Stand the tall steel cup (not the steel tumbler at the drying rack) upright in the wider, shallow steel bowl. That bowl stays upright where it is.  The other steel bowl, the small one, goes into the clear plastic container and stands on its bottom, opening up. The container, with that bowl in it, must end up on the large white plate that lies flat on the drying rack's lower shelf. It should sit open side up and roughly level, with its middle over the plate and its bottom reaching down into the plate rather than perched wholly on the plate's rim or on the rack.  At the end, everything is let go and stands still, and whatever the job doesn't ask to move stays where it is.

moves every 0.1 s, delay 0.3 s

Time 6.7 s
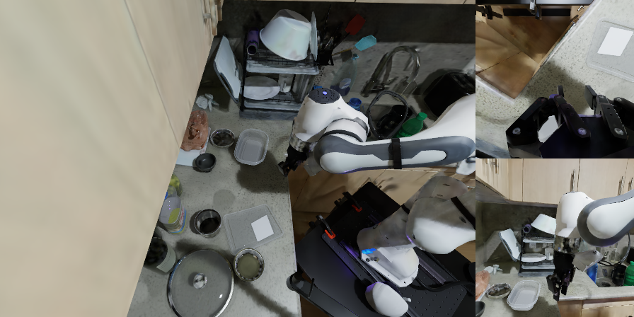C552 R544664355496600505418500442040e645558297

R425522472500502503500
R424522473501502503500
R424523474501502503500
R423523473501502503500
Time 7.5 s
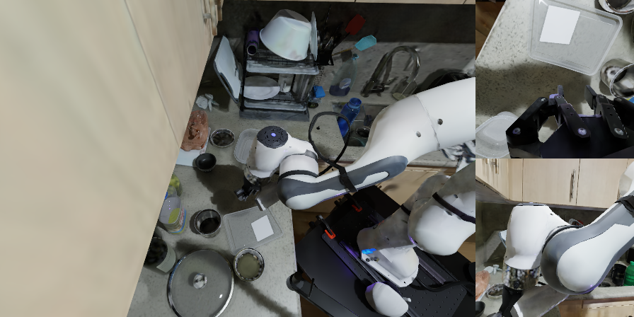C552 R505676336488599508417494444040e619561314

R443531482
R453530488
R460529492
R471520498
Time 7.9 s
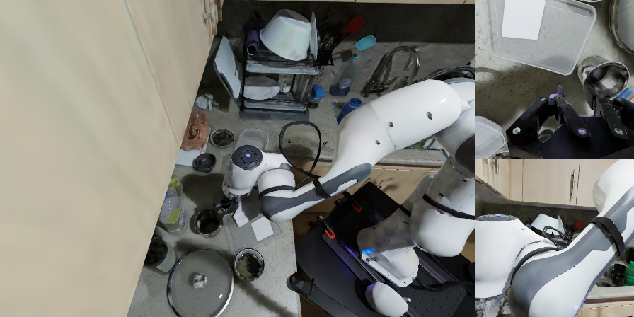C552 R489683328485599509417493444040e606567321

R479511501
R485503503
R489499504
R491498503
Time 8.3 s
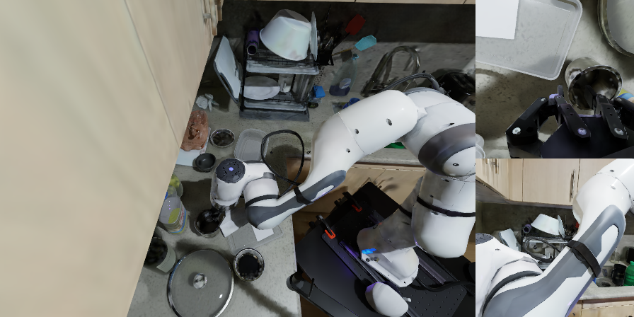C552 R481691326486599508417492445040e597573324

R493498503
R495500502
R497501501
hold
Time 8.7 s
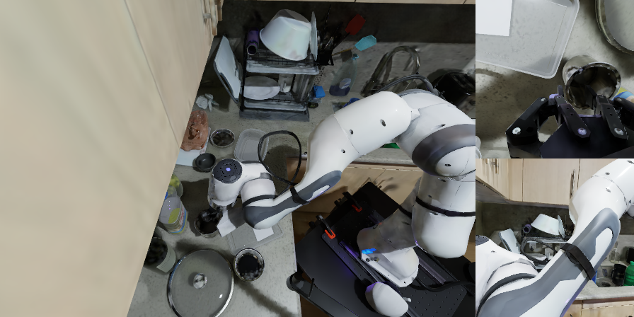C552 R479690326485598508417492445040e596574324

hold
hold
R502499501
R502499500
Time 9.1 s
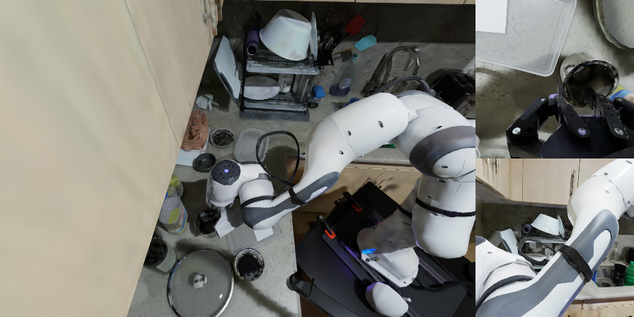C552 R478691326485598509417492445040e595574324

hold
hold
hold
hold
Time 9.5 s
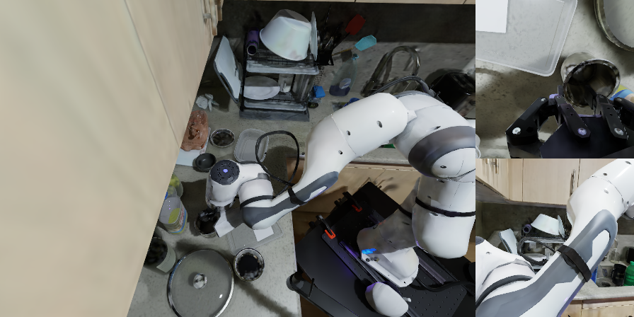C552 R478691327485598509417493445040e595575324

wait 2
R501507501
R501515502
R501524503
R501531504
R499532503
R497531503
R497522501499500503500
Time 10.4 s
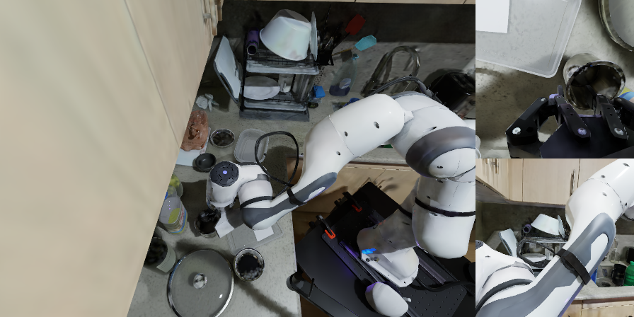C552 R479695328487599510416495445040e593576325

R496513500499500503500
R496506499499500503460
R497502499499500503460
R497501499499500503463
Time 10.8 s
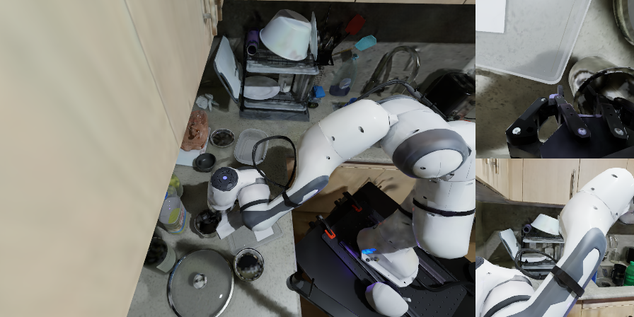C552 R480702329488599510416495445040e591579326

R497501499499500503473
R499502499499500502483
R500503499499500501492
R502503499500500500495
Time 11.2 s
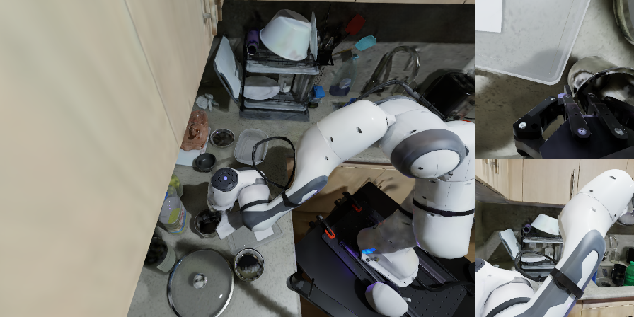C552 R479702328486599509417493445008e590579327

R502503499500500500495
R503502499500500500495
R503503499
R503502499
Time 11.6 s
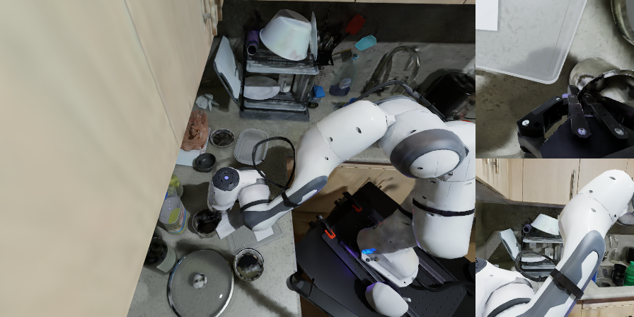C552 R478702328485598509417492445005e590579327

R503502499
R503502499
R503490499
R503478499
